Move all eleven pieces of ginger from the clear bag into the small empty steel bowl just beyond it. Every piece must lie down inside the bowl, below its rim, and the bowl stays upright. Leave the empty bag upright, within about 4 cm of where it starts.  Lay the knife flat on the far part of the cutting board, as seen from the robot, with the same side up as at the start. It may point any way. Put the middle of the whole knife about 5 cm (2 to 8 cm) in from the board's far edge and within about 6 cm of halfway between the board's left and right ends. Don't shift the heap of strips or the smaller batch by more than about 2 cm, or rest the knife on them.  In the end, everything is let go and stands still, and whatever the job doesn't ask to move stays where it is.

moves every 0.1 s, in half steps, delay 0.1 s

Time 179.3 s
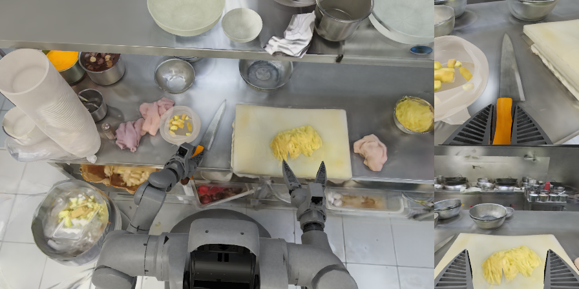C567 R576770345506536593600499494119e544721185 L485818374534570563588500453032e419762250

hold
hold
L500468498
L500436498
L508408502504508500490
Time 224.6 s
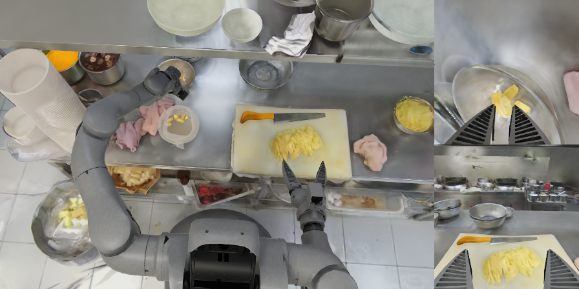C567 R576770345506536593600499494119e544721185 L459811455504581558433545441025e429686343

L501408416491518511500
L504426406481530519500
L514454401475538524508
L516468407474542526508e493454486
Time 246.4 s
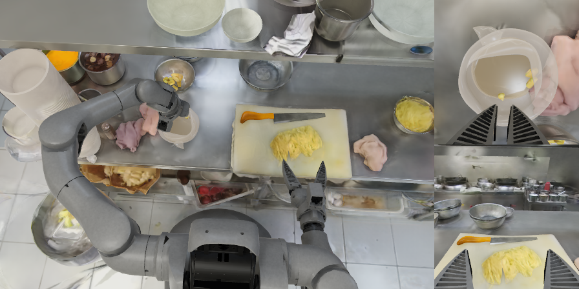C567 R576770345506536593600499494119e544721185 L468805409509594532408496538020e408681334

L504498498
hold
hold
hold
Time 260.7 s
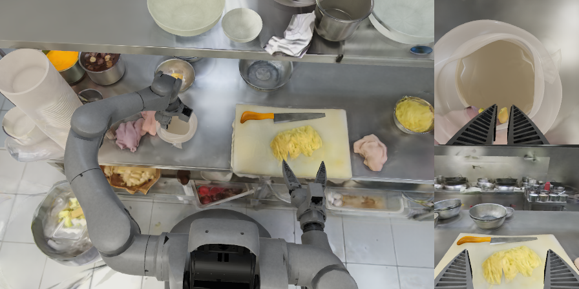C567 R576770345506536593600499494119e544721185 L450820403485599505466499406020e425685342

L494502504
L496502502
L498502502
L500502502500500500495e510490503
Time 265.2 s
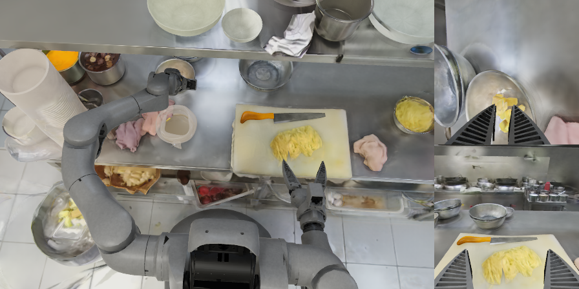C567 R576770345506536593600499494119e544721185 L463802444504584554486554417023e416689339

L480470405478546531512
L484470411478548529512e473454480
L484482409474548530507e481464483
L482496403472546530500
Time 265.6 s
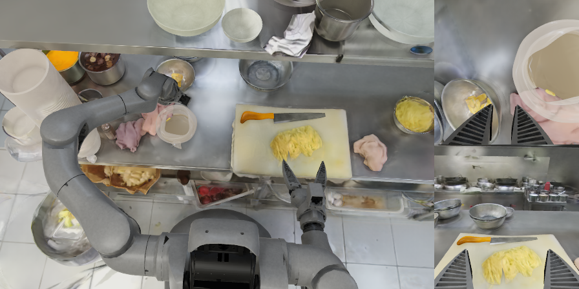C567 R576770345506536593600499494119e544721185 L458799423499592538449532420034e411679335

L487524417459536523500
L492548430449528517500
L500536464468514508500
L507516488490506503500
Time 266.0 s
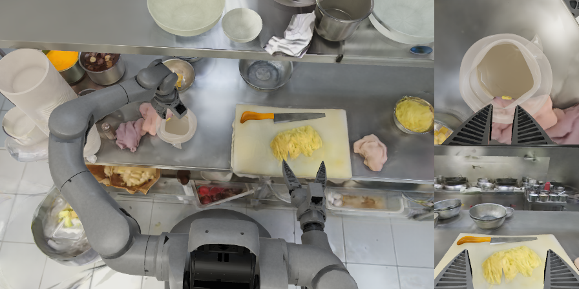C567 R576770345506536593600499494119e544721185 L454804408491599512429502430034e416676338

L506502496
L504502496
L502502496
L502502496
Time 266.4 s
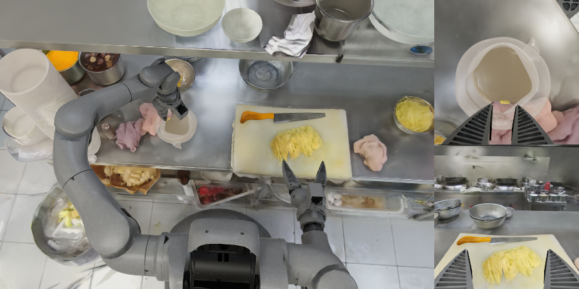C567 R576770345506536593600499494119e544721185 L455805407490599510428500431034e419677339

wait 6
L498524502500498498500
L496550504
L492560502
L492556504
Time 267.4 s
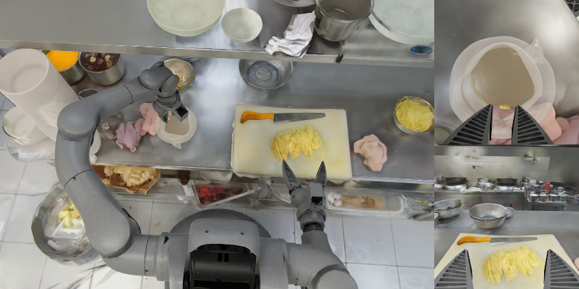C567 R576770345506536593600499494119e544721185 L455811407491599510429501430034e420680340

L492542506e525516510
L494532504e523510509
L502512508
L500506506
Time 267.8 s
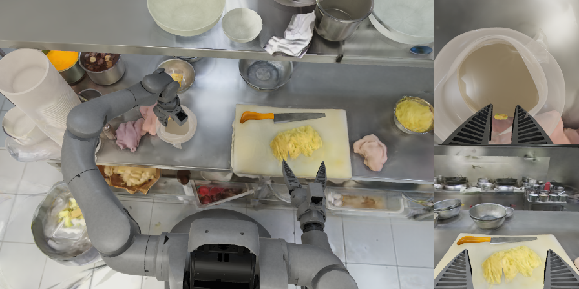C567 R576770345506536593600499494119e544721185 L453819407491599510428500430034e423684341

L494504506
L493502508
L493502510
L495502508
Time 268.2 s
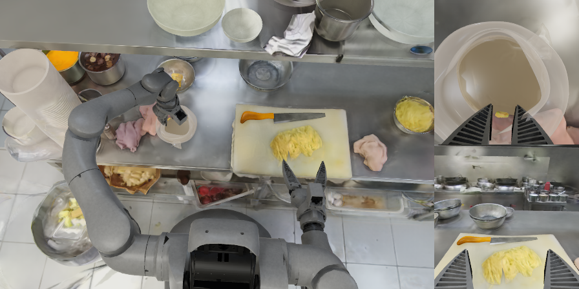C567 R576770345506536593600499494119e544721185 L452820409491599510428500430034e424684342

L496500506e514494505
Le514492505
L500496504500500502495
L500498504500500502495
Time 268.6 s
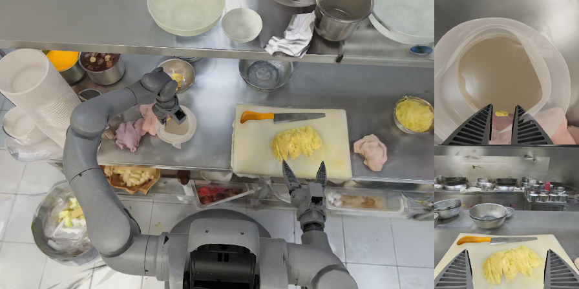C567 R576770345506536593600499494119e544721185 L452821409491599509428500430034e425684342

L500498502500500500495
L498498502500500500495
L500498502500500500495
L500498502500500500495
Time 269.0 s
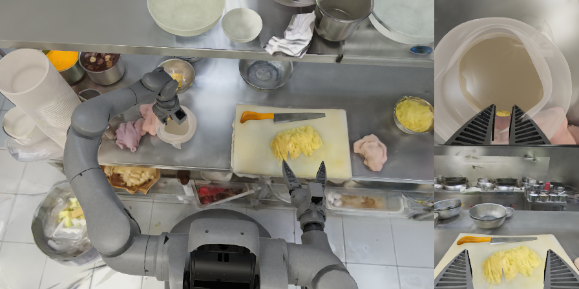C567 R576770345506536593600499494119e544721185 L452820409491599509428500430026e426683342

L500498500500500500495
L500498500500500500495
L500500500500500500495
L502500500500500500509
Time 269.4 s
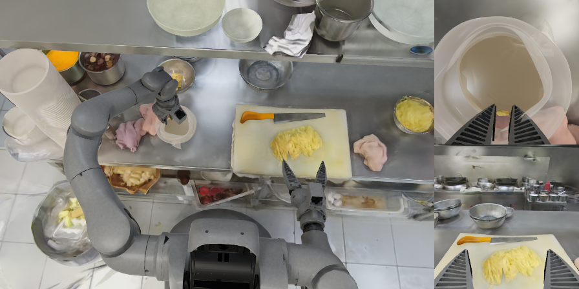C567 R576770345506536593600499494119e544721185 L452820409491599509428500430024e426683342

hold
hold
hold
L504456496
L507414492502500500500
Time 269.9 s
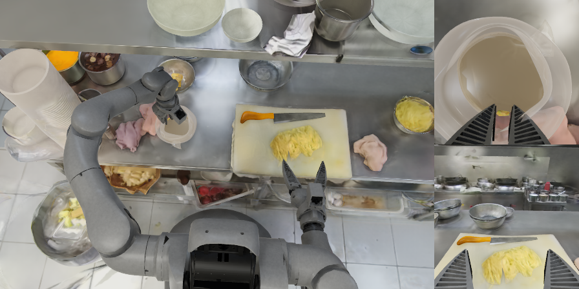C567 R576770345506536593600499494119e544721185 L452819409490599509428499430024e425682342

L511384517516502499500
L514376537524506499500
L519420581538516498500
L527466617548526497500
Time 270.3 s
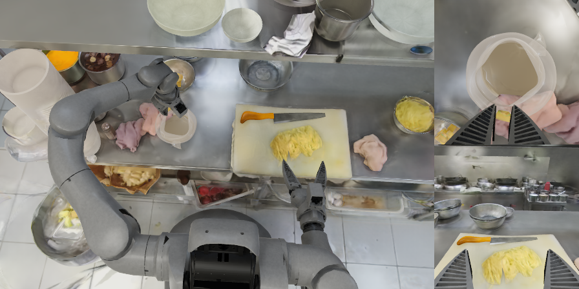C567 R576770345506536593600499494119e544721185 L456800413492597521426508434024e418672338

L532496622550528497500
L531502620550528497500
L522532603534520498500e511560515
L516556589520514499500e534572524
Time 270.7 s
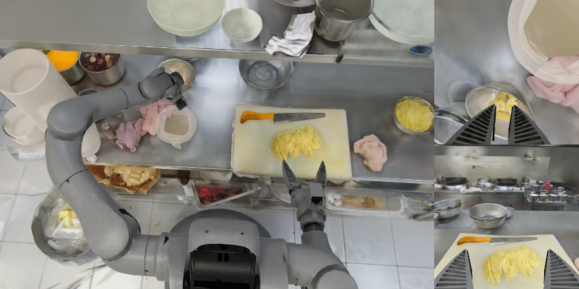C567 R576770345506536593600499494119e544721185 L462796439501584554415530456024e418675338

L506572560506506502500
L504568536
L507540520
L504522504
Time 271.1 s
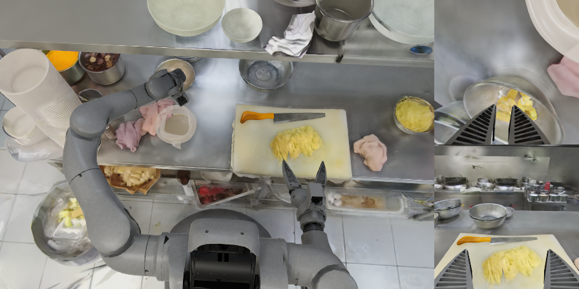C567 R576770345506536593600499494119e544721185 L463807451503581558414532461024e425685342

L502508502500502498514
L502504500500502498512
L500502500500500500507
hold
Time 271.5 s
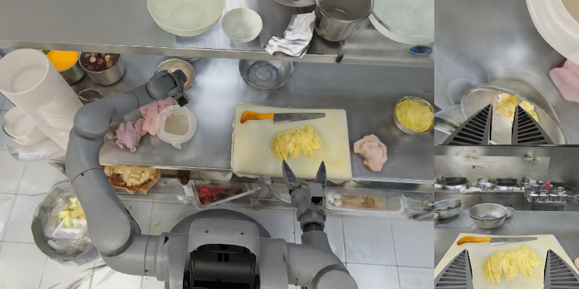C567 R576770345506536593600499494119e544721185 L464809451504581558413532461034e426686343

hold
hold
hold
hold
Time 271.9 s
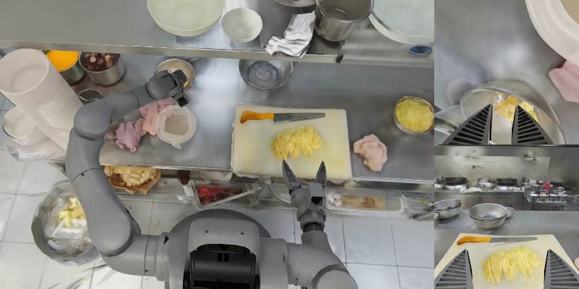C567 R576770345506536593600499494119e544721185 L464809451504581558414532461034e425686342

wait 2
L498464474
L497430446
L498416436502500500537
L498422434502500500537
L504436430502500500521
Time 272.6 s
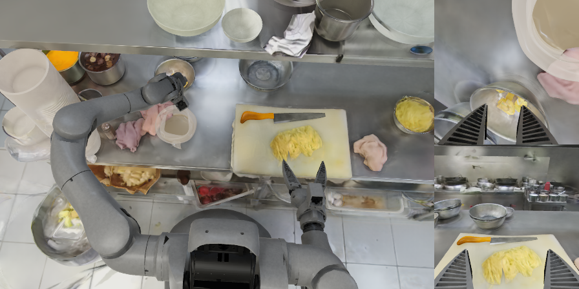C567 R576770345506536593600499494119e544721185 L464798440504582557413531461059e416678338

L506444428e441480460
L505466456e460494474
L499488486
hold
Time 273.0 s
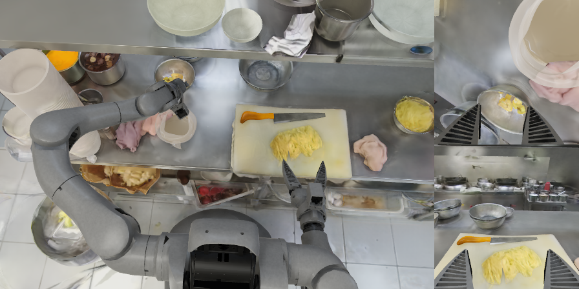C567 R576770345506536593600499494119e544721185 L465790429504581558413532461070e407674332

hold
hold
hold
hold
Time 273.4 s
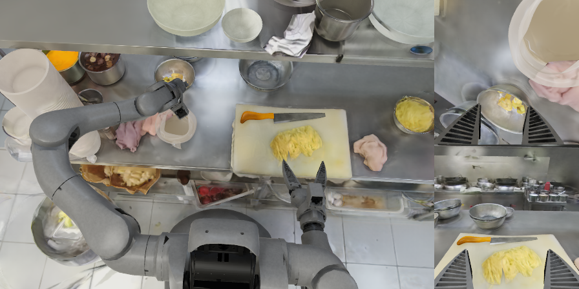C567 R576770345506536593600499494119e544721185 L465790429503581558414532461070e407674332

hold
hold
hold
hold
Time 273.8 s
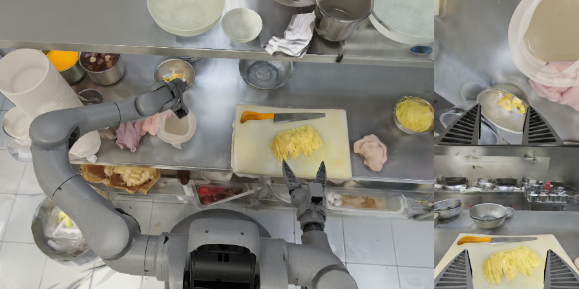C567 R576770345506536593600499494119e544721185 L465790429503581558414532461070e407674332

hold
hold
hold
hold
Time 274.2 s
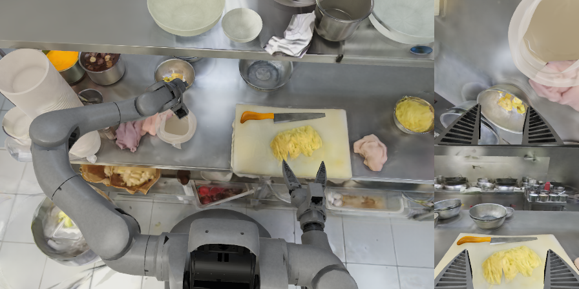C567 R576770345506536593600499494119e544721185 L465790429503581558414532461070e407674332

done
